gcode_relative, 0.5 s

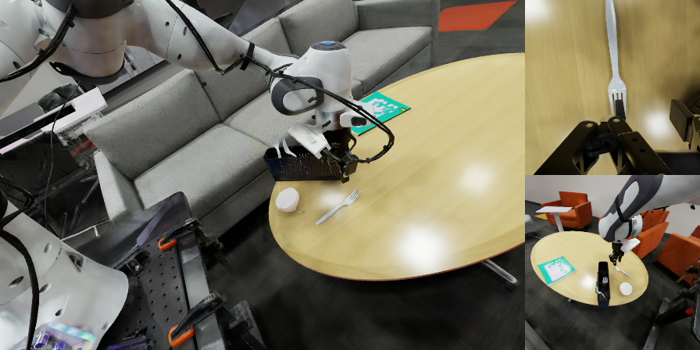R 604 113 96, -11 2 -99, 4 100 2, 48. Camera 321 -388 618, 13 79 -60, 85 -40 -33

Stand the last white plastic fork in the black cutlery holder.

G91 G1 X2.4 Y-10.9 Z-23.0 A-1.2 B-2.5 C2.0 S48.1
